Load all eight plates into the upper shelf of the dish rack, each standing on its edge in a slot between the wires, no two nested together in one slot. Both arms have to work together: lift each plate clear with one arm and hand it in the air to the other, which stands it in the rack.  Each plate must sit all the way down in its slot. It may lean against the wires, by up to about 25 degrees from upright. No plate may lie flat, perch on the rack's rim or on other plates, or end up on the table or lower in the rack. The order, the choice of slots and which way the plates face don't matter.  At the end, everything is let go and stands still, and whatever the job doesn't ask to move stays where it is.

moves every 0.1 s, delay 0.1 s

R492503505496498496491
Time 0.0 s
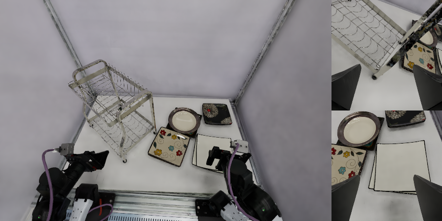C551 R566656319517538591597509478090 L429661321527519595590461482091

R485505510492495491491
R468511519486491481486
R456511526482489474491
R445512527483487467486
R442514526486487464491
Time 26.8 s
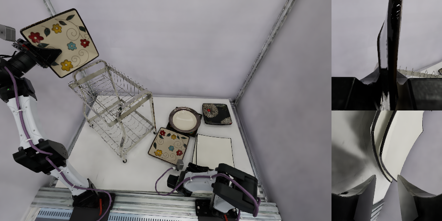C551 R559710315555543572522410537036 L394576395553478582584501446013

L501498499
hold
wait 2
R502500501 L505504506498501501490
R503500502 L510509513497501503490
R503500503 L514513519496502504490
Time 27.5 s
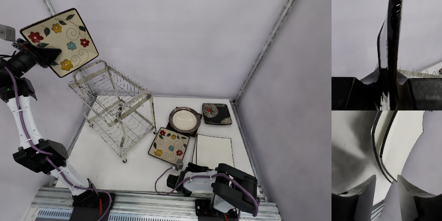C551 R559710315555543572523410536036 L394576396553479582584502446013

R504500504499499499500 L516517524494503504490
R505499504 L515519525493503503490
R506499504 L512520524493502503490
R506499503 L508522516494501502490
R507500502499498498500 L505522507496501502490
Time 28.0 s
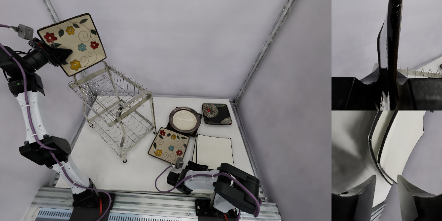C551 R559710317555544571525410536036 L400583405556485581582502443013

R507500501499498497500 L503523500497501502490
R507500500500498497500 L504524495
R507499500 L509515487503502504490
R507499499 L514502479508503506490
R507499499 L518490473512505508490
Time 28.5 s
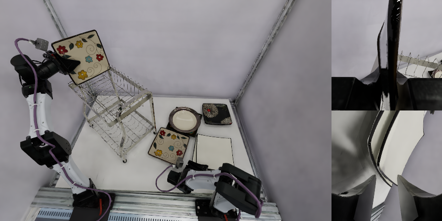C551 R559711318554544571524410538036 L397604412553495585584489447013

R506498499 L519484472514505509490
R503499500 L518485474513506509490
L518490476512506508490
L517493478510506508490
L517495479509506507490
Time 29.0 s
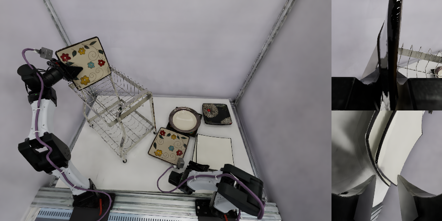C551 R560710318554543572522410537036 L398608409552490585585495447013

L516499481506506506490
L515503484504506505490
L514506486502506504490
L513508488500507503490
L513509489498507503490
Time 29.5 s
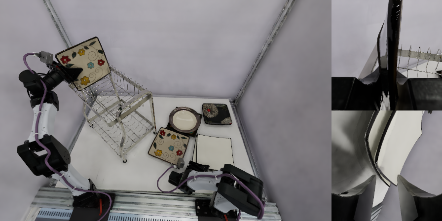C551 R560710318554543572522410537036 L398607407552485584585503448013

L513509490497507502490
L513509491496507502490
L512509491496507502490
L512509491496507502490
L512509491496507502490
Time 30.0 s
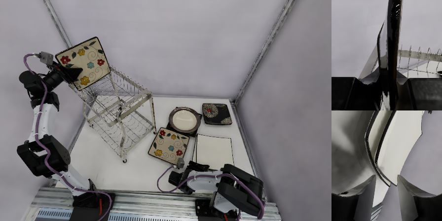C551 R560710318554543572522410537036 L398607407552484584585503448013

L512509491496507502490
L512509491496507501490
L511509492495507500490
L511509493494507499490
L510509494494507498490
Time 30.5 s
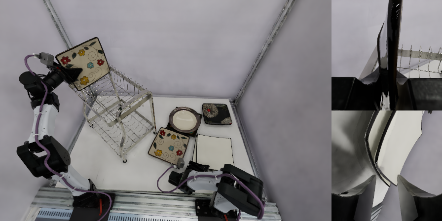C551 R560710318554543572522410537036 L398606407552484584586507449013

L510509494494507498490
L506509497494507498490
L501509501494507498490
L498509504494507498490
L496509506494507498490
L496509508494507498490
L492509510494505497490
L491509510494503496490
L491508509495502497490
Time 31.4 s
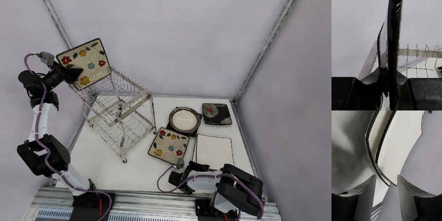C551 R561710318555543572522410537036 L399607407556486581583507444013

L492508509495502497490
L492508509496502497490
L492508508496502497490
L492508508496502498490
L493508507497501498490
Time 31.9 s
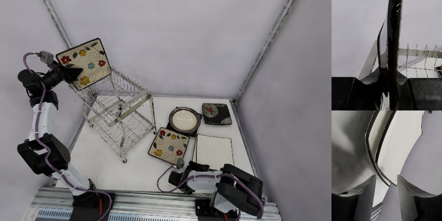C551 R561710318555543572522410537036 L399607407557487581582505443013

L494508506
L495507505
L496507504
L496507504
L496507504
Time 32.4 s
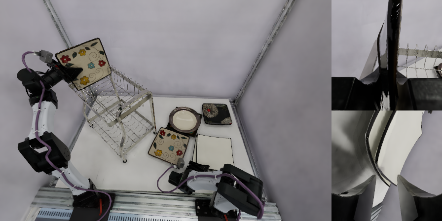C551 R561710318555543572522410537036 L399607408558487580581504442013

L496507504
L496507504
L496507504
L497507503
L497507503
L497507503
L497506503
L497506503
R501500501 L498504503499499500514
L498501502499499500513
R502500503 L498501502499499500512
R502499505 L501495497
